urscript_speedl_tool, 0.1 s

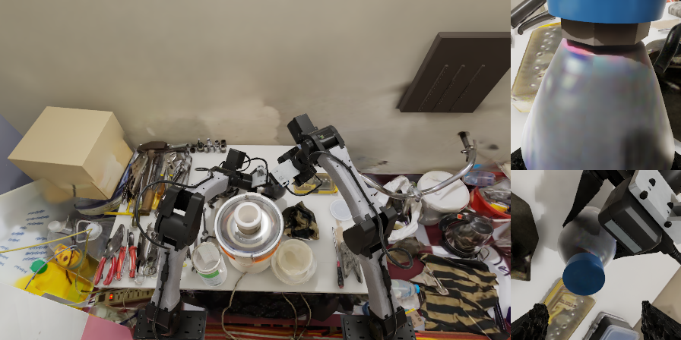R 95 785 520, -30 94 19, -59 -33 73, 62. L 51 910 536, 89 45 -2, -9 12 -99, 69. Camera 1326, -1 82 57, 100 2 0

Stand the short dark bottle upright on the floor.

speedl(in_tool([0.000, 0.002, -0.003, 0.00, 0.00, 0.00]), a=5) # right
rq_move(86) # right
speedl(in_tool([-0.004, -0.002, -0.004, 0.02, -0.05, -0.06]), a=5) # left
rq_move(107) # left
